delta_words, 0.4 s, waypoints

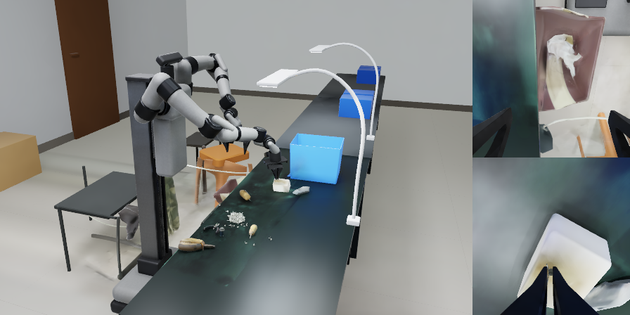R 194 778 1853, 11 99 3, 96 -11 26, 5. L 0 687 1976, -1 100 0, -94 -1 34, 89. Camera 833, 0 34 94, 100 0 0

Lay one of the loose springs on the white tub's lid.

R right 5 down 1 near 7 tipaway 0 open 15 L right 0
